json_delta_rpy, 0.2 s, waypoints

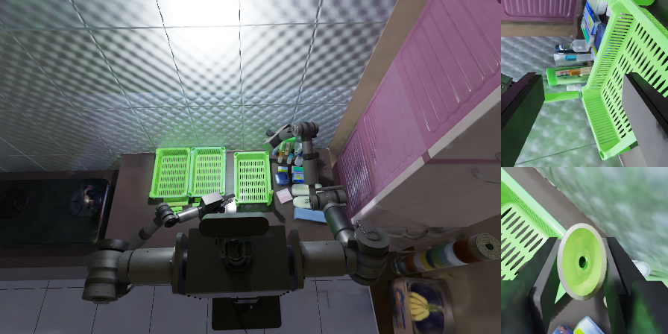R 647 -155 201, 38 33 -87, 69 -72 3, 18. L 344 43 189, 44 -83 -35, -19 29 -94, 39. Camera -132 -33 1419, 46 -2 -89, -4 -100 0

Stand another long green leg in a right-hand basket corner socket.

{"right": {"position": {"x": -0.2, "y": 0.7, "z": -2.0}, "rotation": {"roll": 0.0, "pitch": -0.6, "yaw": -0.5}, "grip": 0.00}, "left": {"position": {"x": -0.1, "y": 0.3, "z": 0.5}, "rotation": {"roll": 5.7, "pitch": -9.6, "yaw": -4.6}, "grip": 0.47}}
